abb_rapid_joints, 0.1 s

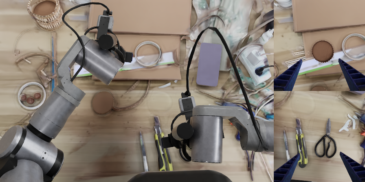R joints -54 -52 66 -127 -52 88 -12, 265 -131 97, 16 2 -99, 13 -99 0, 102. L joints -54 21 -32 -70 27 75 60, 544 95 96, 46 -7 -89, -16 -99 0, 90. Camera 133 25 1136, 26 -1 -97, -4 -100 0
T_ROB_R: MoveAbsJ [-54.4,-51.7,66.0,-127.3,-52.1,87.8,-12.3], vmax, fine, tool0;
T_ROB_R: g_MoveTo 102.2;
T_ROB_L: MoveAbsJ [-54.0,21.4,-31.8,-69.8,27.2,74.5,59.9], vmax, fine, tool0;
T_ROB_L: g_MoveTo 90.5;

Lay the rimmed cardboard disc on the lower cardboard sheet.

T_ROB_R: g_MoveTo 103.4;
T_ROB_L: MoveAbsJ [-50.0,25.9,-30.7,-83.2,27.8,81.5,57.4], vmax, fine, tool0;
T_ROB_L: g_MoveTo 103.0;
